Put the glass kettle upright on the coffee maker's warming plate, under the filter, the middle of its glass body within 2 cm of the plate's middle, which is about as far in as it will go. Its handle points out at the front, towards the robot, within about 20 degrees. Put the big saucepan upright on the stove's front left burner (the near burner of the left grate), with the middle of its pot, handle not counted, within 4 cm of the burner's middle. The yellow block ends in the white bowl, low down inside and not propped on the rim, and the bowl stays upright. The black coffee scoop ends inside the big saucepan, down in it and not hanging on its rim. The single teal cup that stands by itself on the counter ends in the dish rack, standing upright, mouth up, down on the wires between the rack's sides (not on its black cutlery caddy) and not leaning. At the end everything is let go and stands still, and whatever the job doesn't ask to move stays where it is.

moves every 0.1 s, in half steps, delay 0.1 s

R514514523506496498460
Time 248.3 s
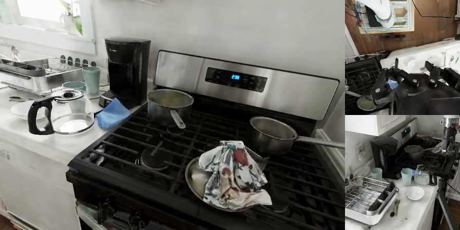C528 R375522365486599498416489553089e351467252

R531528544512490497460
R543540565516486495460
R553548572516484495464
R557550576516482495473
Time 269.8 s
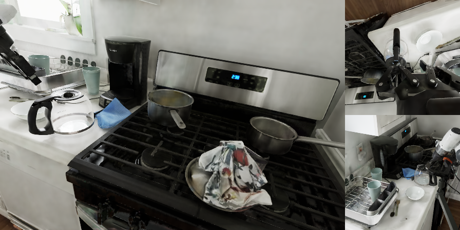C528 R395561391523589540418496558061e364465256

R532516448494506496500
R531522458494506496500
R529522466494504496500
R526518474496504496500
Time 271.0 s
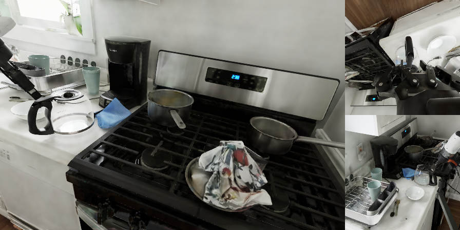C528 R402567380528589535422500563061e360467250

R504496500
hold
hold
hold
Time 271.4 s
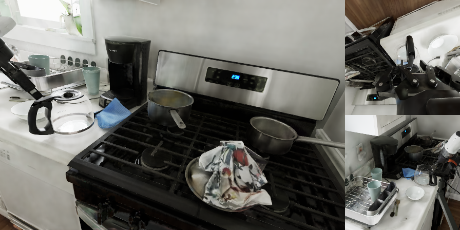C528 R402567380528589535423500563061e360467250

hold
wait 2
R506526506
R509550513500502500500
R515572517
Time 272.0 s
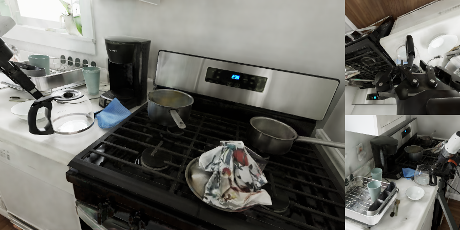C528 R402567380529589536422499563061e360467251

R521588522496504502500
R520588524496506502500
R520582526496504500500
R516566523
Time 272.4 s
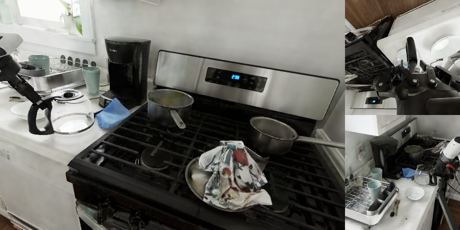C528 R404577382529588537423499564061e360463261

R517550521
R515530519
R515516519
R513508517498502500460
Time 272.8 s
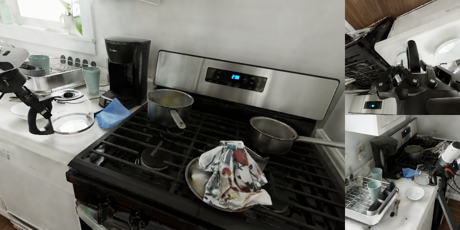C528 R404585383529589536423499564061e361461272

R511504515498502500460
R511502515498502500460
R509502513498502500460
R509502511498502500461
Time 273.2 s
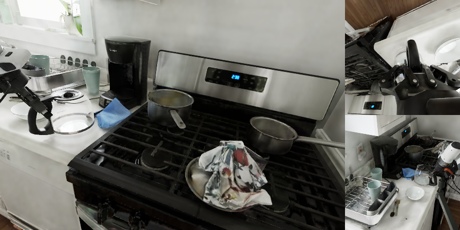C528 R405585384529589536423499564034e361460274

R508502507498502500471
R506502504498502500472
R502502500498502500472
hold
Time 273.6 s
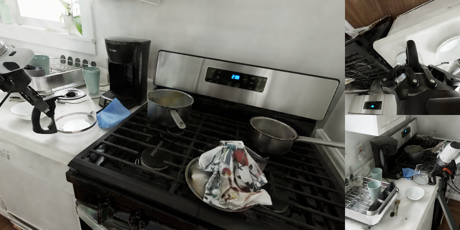C528 R406585385529589535424499565029e361460276

R498502496
R498502494
R498502494
R498492496
R500482496
R500454496
R500426496e508516410
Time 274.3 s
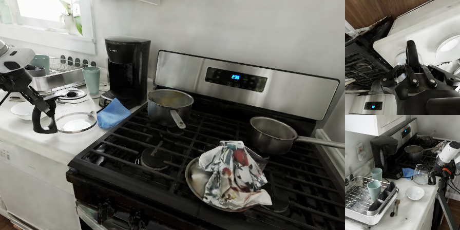C528 R406585385529590533425500566029e362460274

R500396498e508522384
R500374500506494498490
R498392504508492499490
R498418504508492499490
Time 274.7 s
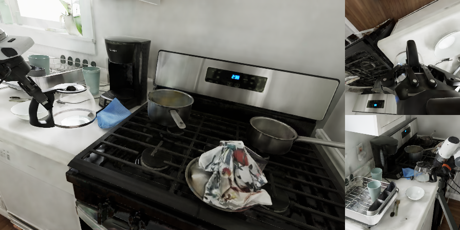C528 R406576385530591530426502567029e363461267

R498448502508492499490
R498466502506492498490
R498474504506492500490
R498474504506492500490
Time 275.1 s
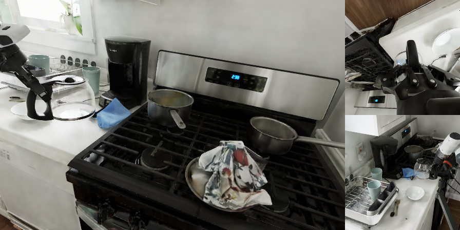C528 R406571385530590532426501567029e363463261

R498476504506494500490
R498480502506496500490
R498488500
R498496498
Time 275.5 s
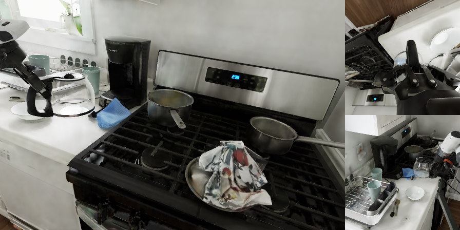C528 R406568385529589535424500565029e363464259

R498504498
R498506498
R500506500
hold
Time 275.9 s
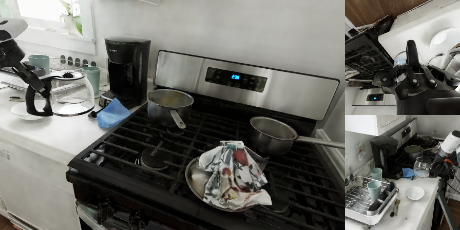C528 R406568385529589535424499565029e363464257

hold
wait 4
R510502533500494498490
R520502562500488498490
R528502588502480496490
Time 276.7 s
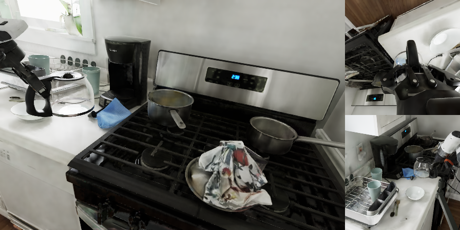C528 R406568385529589535423499564029e364464259

R528502584500482498490
R531506592500482498490
R531506598498480498490
R534506609498478498490
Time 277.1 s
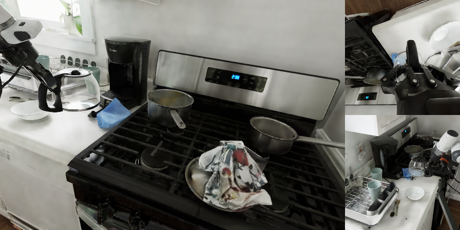C528 R409568395526588539418499557029e367461269

R528504590498482498490
R529506594500482498490
R531506598500480498490
R534504607500478498490
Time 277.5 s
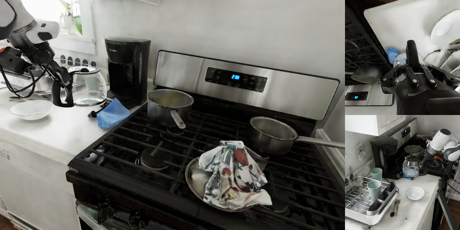C528 R413568406522589540413499550029e372460281

R530504590500482498490
R533504595500486498490
R537506597500488496490
R541504599500488496490
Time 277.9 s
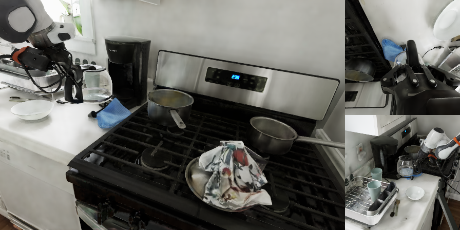C528 R418569419518589542409498542029e375461294

R551506604500492496490
R559506604500494496490
R554508590
R558508584
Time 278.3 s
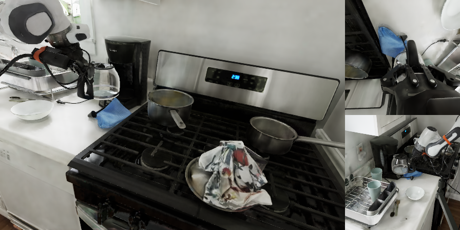C528 R423569429517589543408498539029e375462304

R563508579
R552506560
R548506556
R540504555
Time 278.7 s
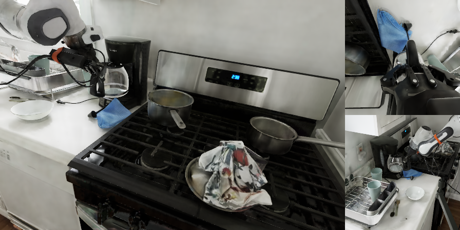C528 R432570439518588544408500539029e376466315

R527504546
R525504546
R523506544
R521506542
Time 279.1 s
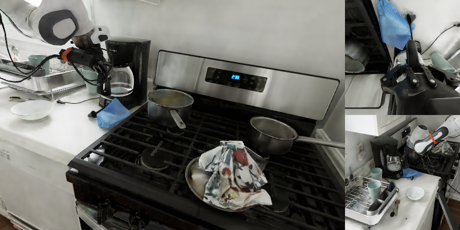C528 R436570444518588544408500539029e376468319

R519506539
R515508537
R512508533
R510508529
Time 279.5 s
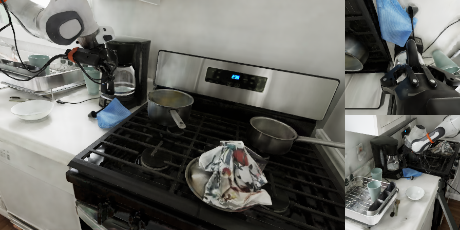C528 R439570448519588544408500539029e377470324

R506512525
R505516520
R503518514
R501516512
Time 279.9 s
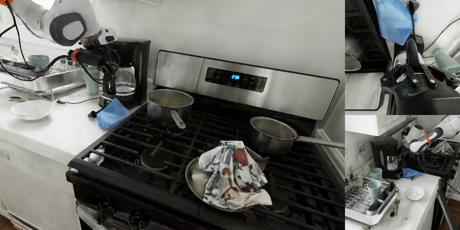C528 R439571450519588543408500539029e378472325

R501512510
R501506510
R501504510
R501502510
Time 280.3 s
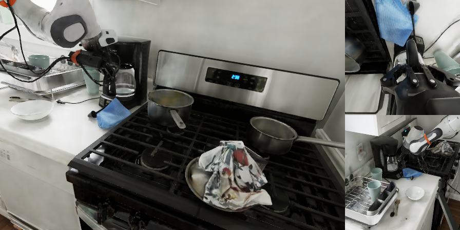C528 R439572450518588543408500539029e378472326

R501502510
R501502510
R502504506
R502504504
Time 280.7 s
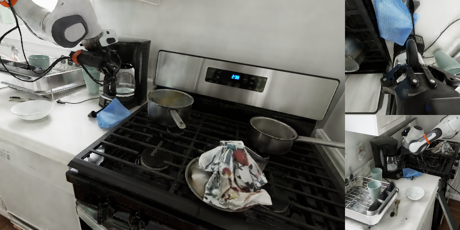C528 R439572451518588543408500538029e378473327

R500502500
hold
hold
hold
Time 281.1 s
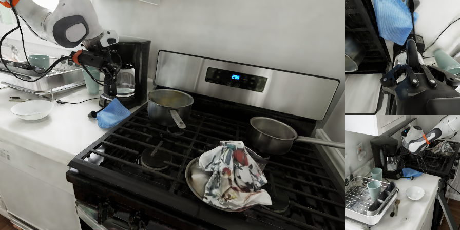C528 R439573452518589543408500538029e379473328

R500500498500500500527
R500500498500500500527
R500500498500500500527
R500502496500500500520
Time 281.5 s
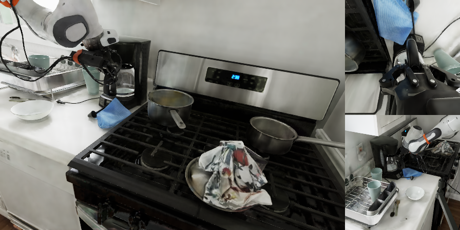C528 R440572452518588543408500538040e379473327

R496508494498500500511
R495510492
R495510492
R495510492
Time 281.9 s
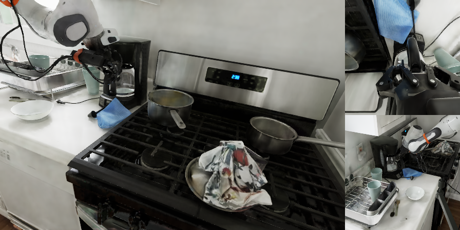C528 R440571452518588544408500538056e379473327

R495510492
R494508494
R496506496
hold
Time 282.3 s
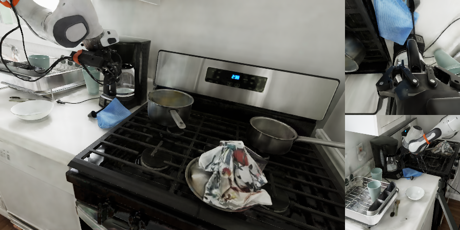C528 R440573452518589543408500538056e379473327

hold
R495464482
R488430465
R486400445500500500490
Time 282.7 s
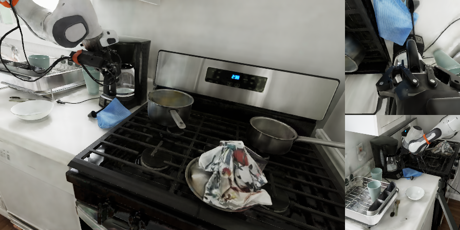C528 R439572451518589543407500538056e378472326

R485384429500502502490
R512412421496492504491
R538446419490480503500
R555480428488474501500
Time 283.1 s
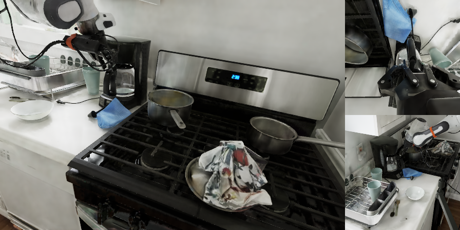C528 R439558444516589543406501535046e377467317

R571500437488470501500
R576508445488468501500
R578506453488466501500
R583500460488466501500
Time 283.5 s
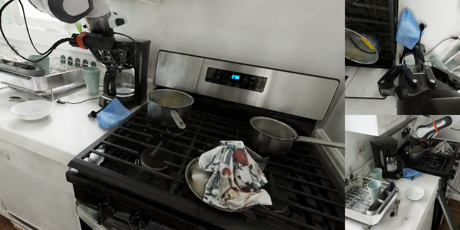C528 R450558431509592537402503518046e380466312

R587500466490466501500
R590504470490466501500
R592506473488466499500
R594508473488466499500
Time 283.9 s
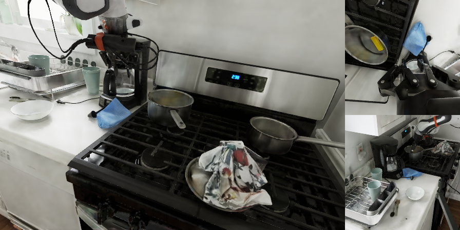C528 R460558423504594533400503503046e384467313

R594508475488466501500
R596508475488466501500
R594506477490466501500
R588506480492470501500
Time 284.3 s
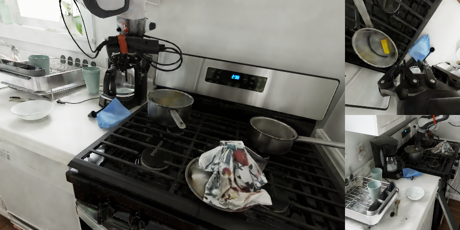C528 R471559415498597526401502486046e389470316

R575506489494476502500
R558514498494478500500
R544520505494480500500
R535524509496482500500
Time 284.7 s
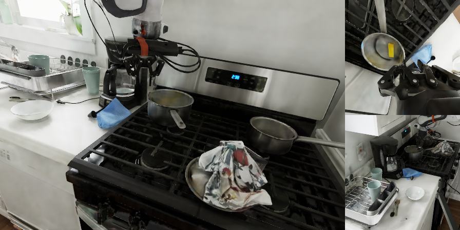C528 R480561410495598521404501473046e394473320

R529522508496486502500
R529520508496488502500
R527516508498490500500
R527514508498490500500
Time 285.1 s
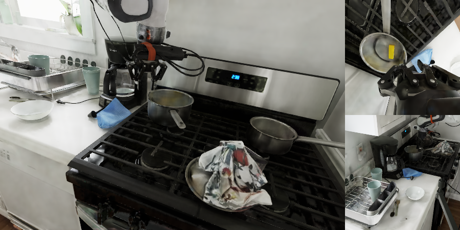C528 R483565409494598517406500465046e396476323

R526514508498490500500
R524512508498492500500
R522508508
R519504509
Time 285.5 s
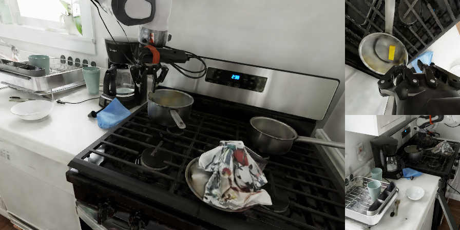C528 R484567409493599516408500462046e397477324

R517500509
R515498509
R515498509
R515498509
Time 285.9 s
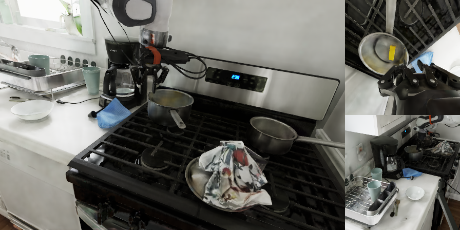C528 R484567409493599516408500461046e398477324

R516500507
R512500505
R506502504
R502500502
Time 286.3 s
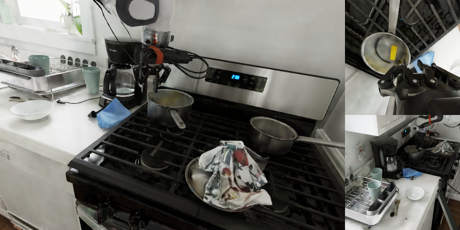C528 R486567410493599516408500461046e399479325

hold
hold
hold
hold
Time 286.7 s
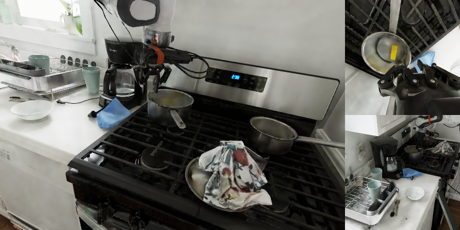C528 R486567410493599516408500460046e400479326

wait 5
R498524504500502500500
R497550512500506500500
R497574512
R499590512502506500500
R501572512502506498500
R503554510504506498500
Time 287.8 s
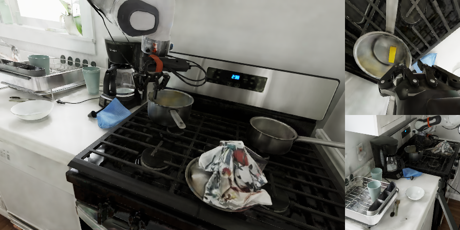C528 R485577410492599513408498461046e401481327

R503536510506506498500
R503522510506506498500
R501518510508504499500
R501514510506504498460
